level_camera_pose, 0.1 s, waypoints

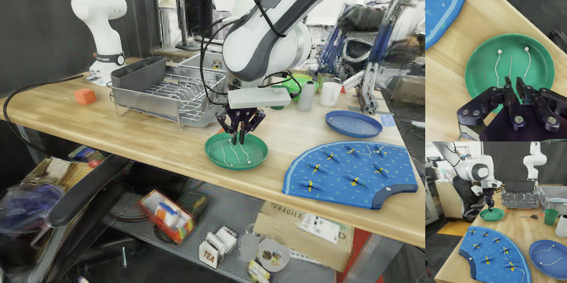R 78 358 569, -1 100 1, -98 -1 -19, 16. Camera 414, 1 54 84, 100 -2 0
R519590392499600501402499481016

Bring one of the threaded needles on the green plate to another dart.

R519593394500600500402500481016
